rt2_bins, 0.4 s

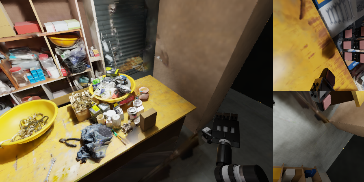R 516 -474 145, 76 18 -62, 19 -98 -6, 117, tips -37 85 167, 69 210 227, 66 239 202, 64 257 170. L 320 814 28, 89 35 -30, 46 -70 54, 73, tips -25 -97 157, -8 -171 179, -15 -193 155, -13 -211 126. Base. Camera 112 -4 816, 78 -2 -62, -3 -100 0

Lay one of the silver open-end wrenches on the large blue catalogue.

0 128 128 128 128 128 128 0 128 128 128 128 128 128 128 128 128 128 128 128 128 132 126 128 132 126 103 128 128 128 128 128 128 128 128 128 128 128 128 128 128 128
